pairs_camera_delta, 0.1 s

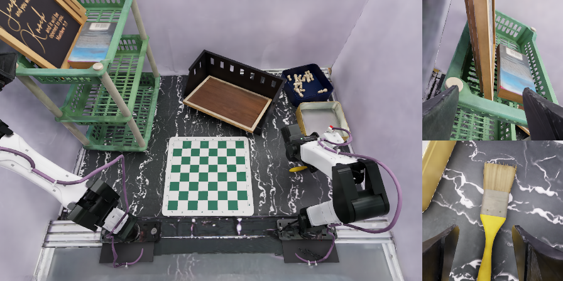R 402 65 980, 79 1 61, 37 79 -49, 60. L -486 -183 590, -5 -91 42, 89 -23 -40, 70. Camera 948, -2 -50 -86

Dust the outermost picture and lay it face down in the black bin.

R: position x=+17 y=+1 z=-4 rotation rx=+1.6 ry=+5.5 rz=+2.1 grip=-1 | L: position x=-8 y=-13 z=-5 rotation rx=+0.8 ry=+1.1 rz=-0.1
